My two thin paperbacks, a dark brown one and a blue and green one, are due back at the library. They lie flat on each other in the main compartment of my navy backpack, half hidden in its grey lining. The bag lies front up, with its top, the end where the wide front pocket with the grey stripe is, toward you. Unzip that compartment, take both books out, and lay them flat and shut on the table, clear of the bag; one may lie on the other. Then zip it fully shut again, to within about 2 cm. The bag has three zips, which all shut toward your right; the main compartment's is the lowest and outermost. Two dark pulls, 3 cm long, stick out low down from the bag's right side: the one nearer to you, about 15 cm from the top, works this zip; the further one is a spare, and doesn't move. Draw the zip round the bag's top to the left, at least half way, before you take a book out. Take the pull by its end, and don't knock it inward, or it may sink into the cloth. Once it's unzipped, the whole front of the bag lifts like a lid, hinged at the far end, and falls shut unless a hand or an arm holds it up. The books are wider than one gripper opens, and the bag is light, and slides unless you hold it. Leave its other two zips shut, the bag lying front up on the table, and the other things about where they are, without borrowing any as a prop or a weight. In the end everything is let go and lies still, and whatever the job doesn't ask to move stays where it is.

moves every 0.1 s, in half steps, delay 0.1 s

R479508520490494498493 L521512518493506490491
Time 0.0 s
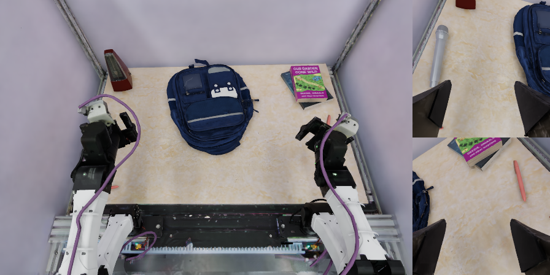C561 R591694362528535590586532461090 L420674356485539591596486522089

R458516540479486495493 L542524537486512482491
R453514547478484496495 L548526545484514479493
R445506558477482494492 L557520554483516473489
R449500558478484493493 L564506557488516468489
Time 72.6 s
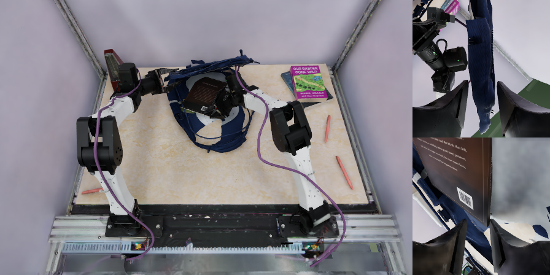C561 R493732408438574528565567464031 L466681416575527560474429565040

R493490508
R493490508
R495492507
R497492504
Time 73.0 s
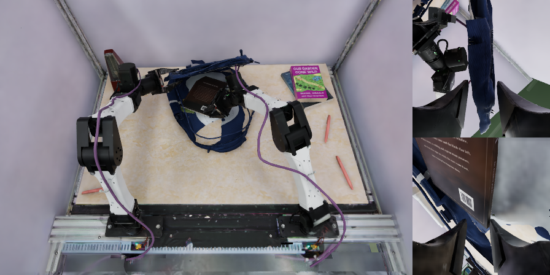C561 R493732409438573529564569465031 L466681416575527560474429565040

R497494504
R499494503
R499496503
hold
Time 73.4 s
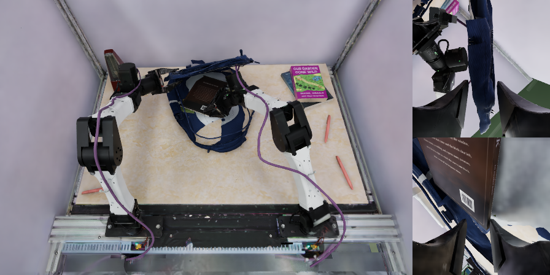C561 R493731409438572530564569466031 L466681416575527560474429565040

hold
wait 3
R494502501500498504500
R488502504503498510500
R485498510509504522500
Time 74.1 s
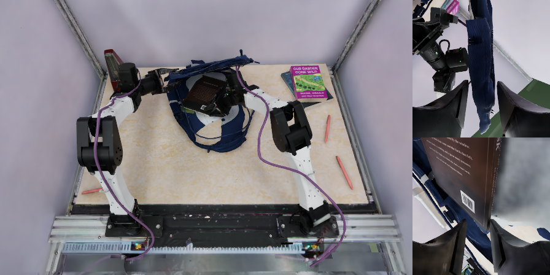C561 R493730410437572531563570466031 L466681416575527560474429565040

R481496515514510531500
R485502515515516533500
R484500522515520533500
R482492530517522532500
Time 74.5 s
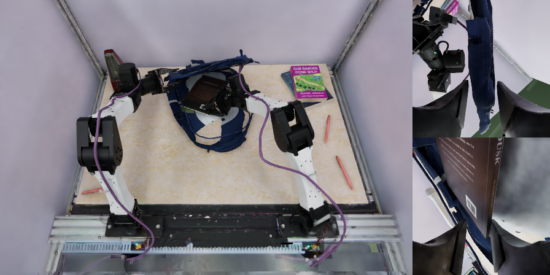C561 R491729412431562538553579468032 L466681416575527560474429565040

R484488531516524530500
R489492531514526527500
R492500527511526521500
R492508524507524514500
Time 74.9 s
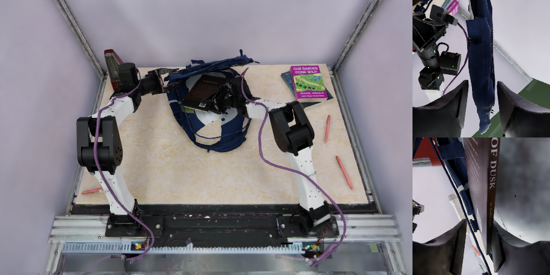C561 R489725418427546550537589472032 L466681416575527560474429565040

R494520519503520510500
R494534510498516505500
R495546507496516502500
R496556505494514501500
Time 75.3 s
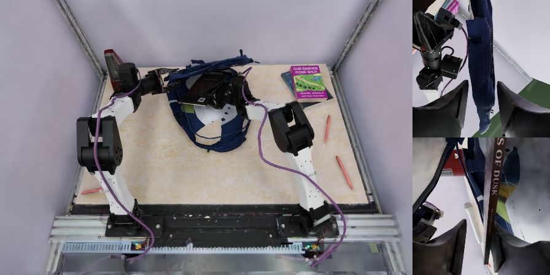C561 R488719423428536560527593477032 L466681416575527560474429565040

R496562505494514501500
R496570500492512497500
R498578496489510497500
R500586491487506493500
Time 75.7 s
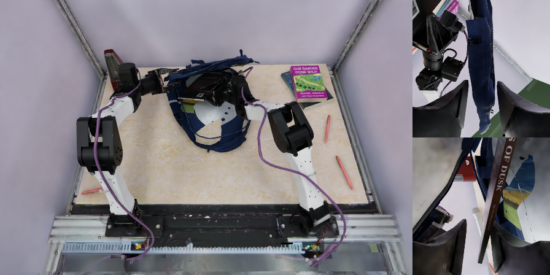C561 R487715425430530565522595479032 L466681416575527560474429565040

R500590487485504492500
R502594486484504490500
R502596486484504490500
R501592484484502490500
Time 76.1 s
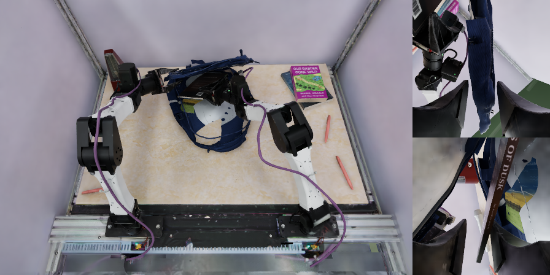C561 R487715426431529566521596480032 L466681416575527560474429565040

R502572486486502491500
R502540487491500496500
R502510495
R502494499
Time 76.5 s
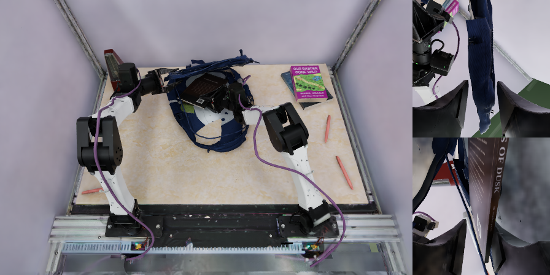C561 R487727424433536564524593473032 L466681416575527560474429565040

R500494500
R500494500
R500494500
R500494500
R500494500
R500494500
R501494502
R501492502
R501492502
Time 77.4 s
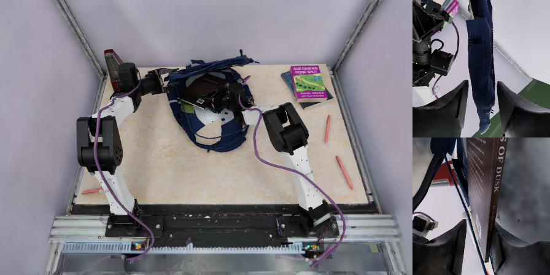C561 R487727424433536564524593472032 L466681416575527560474429565040

R501492502
R501492502
R501492502
R501492502
R501492502
R501492502
R496490505506500503500
R490490507509500509500
R491490509509500509500
R490492507510500511493
